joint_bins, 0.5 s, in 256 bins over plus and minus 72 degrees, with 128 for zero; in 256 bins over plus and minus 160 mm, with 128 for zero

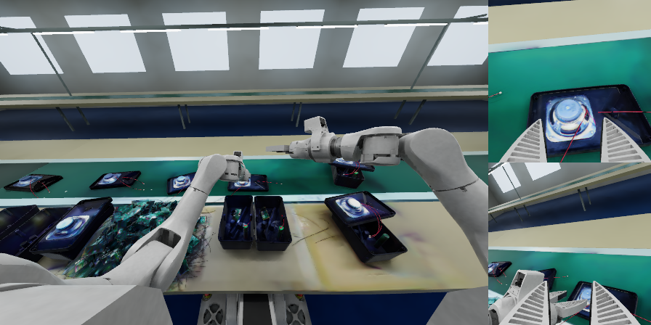R joints -60 -49 3 -131 103 -56 -30, 428 -86 346, 70 57 -42, 46 -82 -35, 52. L joints 48 5 21 -101 -49 67 46, 533 57 121, 71 -8 -70, -11 -99 0, 74. Base. Camera -116 28 654, 83 2 -56, 1 -100 -2

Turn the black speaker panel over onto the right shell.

128 128 128 128 128 128 128 115 118 135 138 152 135 111 107 157 128 128 128
